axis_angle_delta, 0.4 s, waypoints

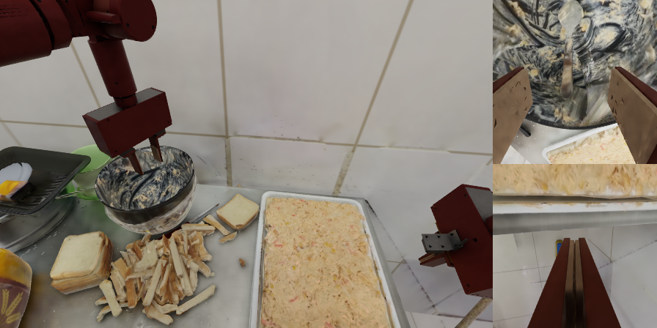R 478 -338 158, 17 7 -98, 98 -14 16, 0. L 662 215 232, -1 0 -100, 83 -55 -1, 45. Base. Camera 271 -2 570, 75 0 -66, 0 -100 0

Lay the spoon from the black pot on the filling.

right position: 0.0 0.0 0.0; rotation: 0.34 0.06 -0.94 0.1
left position: 0.0 0.0 0.0; gripper: 4.4
base: 1.1 -0.8 0.4
